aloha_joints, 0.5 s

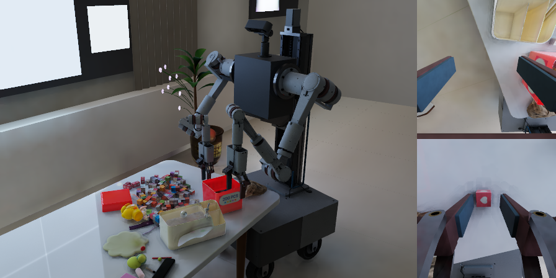R joints 132 -93 -137 -90 32 121 57, 314 -47 28, -1 -1 -100, 0 -100 1, 37. L joints -119 -89 103 -115 -12 142 -18, 469 392 183, 1 0 -100, -3 -100 0, 78. Camera 1330 1483 915, -52 -78 -34, -83 56 0
[-2.082, -1.547, 1.790, -2.000, -0.215, 2.475, -0.320, 1.00, 2.311, -1.629, -2.387, -1.578, 0.560, 2.103, 0.994, 0.47]

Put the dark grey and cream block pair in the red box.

[-2.082, -1.547, 1.790, -2.000, -0.215, 2.475, -0.320, 1.00, 2.410, -1.634, -2.307, -1.632, 0.636, 2.242, 0.946, 0.48]
